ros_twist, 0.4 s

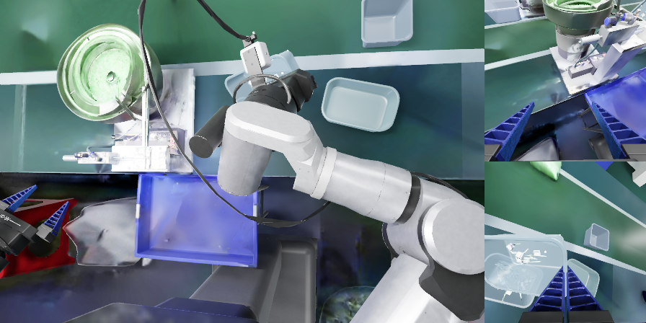R 503 -184 224, 64 -17 -75, 24 -89 40, 5. L 235 419 199, 75 -30 -59, -36 -93 2, 103. Camera 304 -203 853, 4 20 -98, 2 -98 -20

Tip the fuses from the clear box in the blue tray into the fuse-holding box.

right_twist: {linear: {x: 0.006, y: 0.008, z: 0.006}, angular: {x: -0.07, y: -0.09, z: 0.10}}
right_gripper: {position: 0.000}
left_twist: {linear: {x: 0.000, y: 0.000, z: 0.000}, angular: {x: 0.00, y: 0.00, z: 0.00}}
left_gripper: {position: 0.103}
